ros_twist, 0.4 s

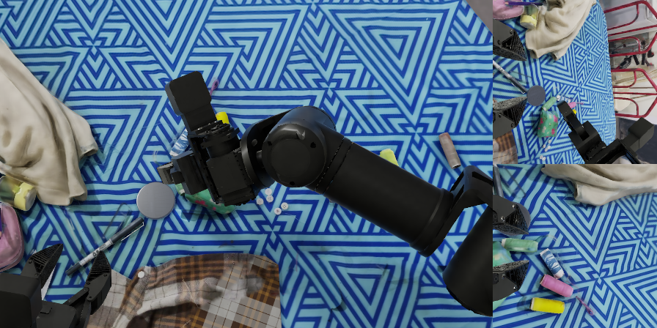R 547 86 66, 42 23 -88, 23 -96 -14, 36. L 413 248 184, 74 -35 -57, -42 -91 0, 50. Camera 160 86 1098, 33 -9 -94, -27 -96 0

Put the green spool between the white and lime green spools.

right_twist: {linear: {x: 0.006, y: 0.016, z: -0.007}, angular: {x: 0.02, y: -0.01, z: -0.09}}
right_gripper: {position: 0.034}
left_twist: {linear: {x: 0.000, y: 0.000, z: 0.000}, angular: {x: 0.00, y: 0.00, z: 0.00}}
left_gripper: {position: 0.050}
